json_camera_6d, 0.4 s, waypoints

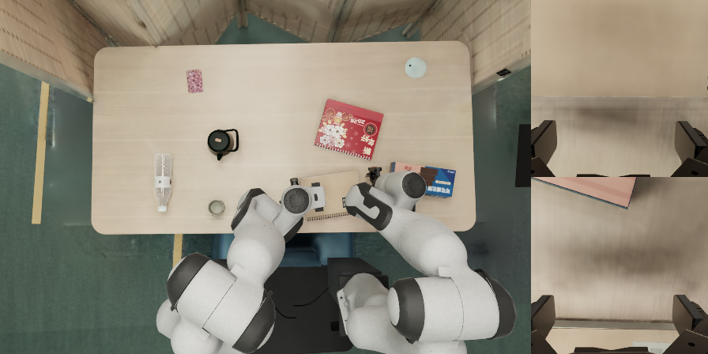R 368 42 1329, -8 6 100, 14 99 -5, 85. L 110 78 1330, 9 5 100, 13 99 -6, 85. Camera 1365, -1 -6 -100
{"right": {"position": [0.368, 0.042, 1.329], "rotation": [0.987, -0.133, 0.085, 0.138, 0.989, -0.050], "gripper": 0.085}, "left": {"position": [0.110, 0.078, 1.330], "rotation": [0.987, -0.138, -0.079, 0.134, 0.989, -0.058], "gripper": 0.085}}

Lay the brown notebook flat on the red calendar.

{"right": {"position": [0.370, 0.042, 1.336], "rotation": [0.986, -0.141, 0.085, 0.146, 0.988, -0.054], "gripper": 0.085}, "left": {"position": [0.112, 0.077, 1.337], "rotation": [0.986, -0.149, -0.077, 0.145, 0.988, -0.060], "gripper": 0.085}}
